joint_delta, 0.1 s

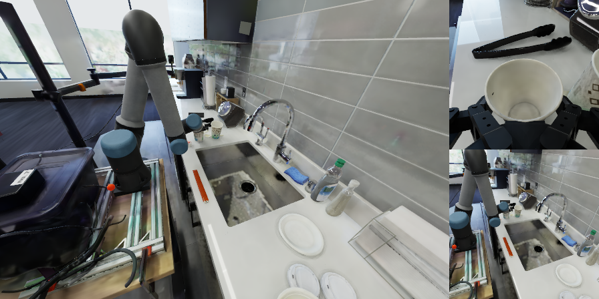R joints -182 -68 149 -189 -37 -68, 372 320 89, 21 79 -57, 97 -26 0, 77. Camera 201 -607 565, 31 77 -56, 94 -34 5

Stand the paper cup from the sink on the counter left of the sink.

R489515506491503484500
